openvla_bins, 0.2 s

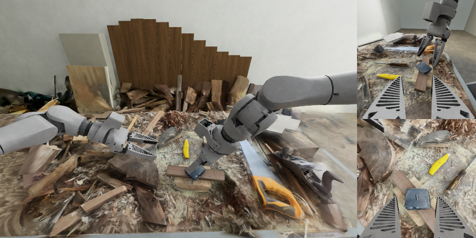R 79 186 596, -28 59 76, 74 -36 56, 95. L -103 123 591, 87 36 33, 9 55 -83, 73. Base. Camera 605, 0 -83 -55

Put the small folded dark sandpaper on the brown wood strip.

142 109 116 133 131 135 207 128 128 128 128 128 128 158 128 128 128
